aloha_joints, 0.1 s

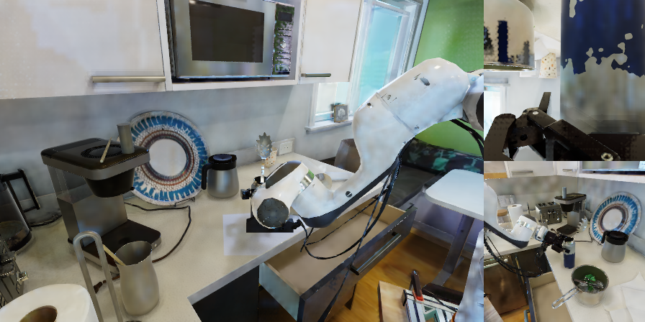R joints -11 4 10 -131 -95 121 132, 195 590 145, 85 39 -34, -42 91 0, 88. Camera -537 323 558, 84 40 -36, 43 -90 0
[-0.199, 0.071, 0.177, -2.293, -1.662, 2.119, 2.307, 1.00]

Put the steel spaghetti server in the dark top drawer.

[-0.195, 0.025, 0.180, -2.296, -1.620, 2.128, 2.258, 1.00]
